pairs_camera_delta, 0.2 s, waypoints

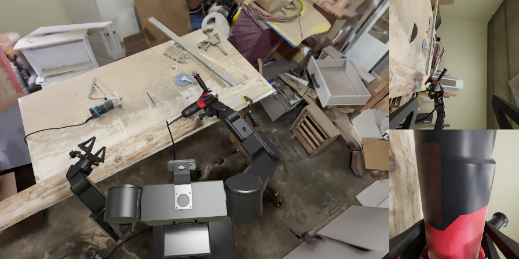R 47 -156 1313, -64 -41 65, -24 -70 -67, 70. L -455 68 1093, 39 -80 45, -17 -54 -82, 91. Camera 1214, -2 -49 -87

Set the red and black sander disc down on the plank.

R: position x=+21 y=-26 z=-9 rotation rx=-1.0 ry=+6.3 rz=-0.2 grip=-41 | L: position x=+2 y=-2 z=-4 rotation rx=+0.8 ry=-0.1 rz=+0.3 grip=-1
